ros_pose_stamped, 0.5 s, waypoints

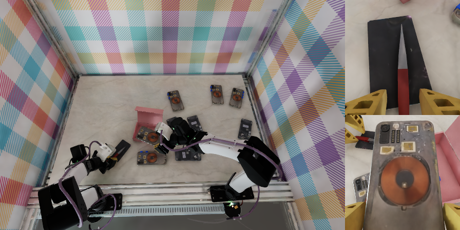R 251 20 113, 29 72 -63, 91 -42 -6, 72. L 212 266 20, 48 -51 -71, -72 -69 1, 31. Camera -123 7 965, 51 -6 -86, -8 -100 2
right_pose: {position: {x: 0.2513, y: 0.0202, z: 0.1134}, orientation: {x: -0.769, y: -0.476, z: -0.345, w: 0.252}}
right_gripper: {position: 0.0724}
left_pose: {position: {x: 0.2115, y: 0.2661, z: 0.0195}, orientation: {x: 0.852, y: -0.361, z: 0.347, w: 0.154}}
left_gripper: {position: 0.0310}

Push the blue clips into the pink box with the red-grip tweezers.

right_pose: {position: {x: 0.2397, y: -0.0714, z: 0.1170}, orientation: {x: -0.886, y: -0.243, z: -0.368, w: 0.145}}
right_gripper: {position: 0.0551}
left_pose: {position: {x: 0.2015, y: 0.2778, z: 0.0644}, orientation: {x: 0.856, y: -0.352, z: 0.347, w: 0.149}}
left_gripper: {position: 0.0317}
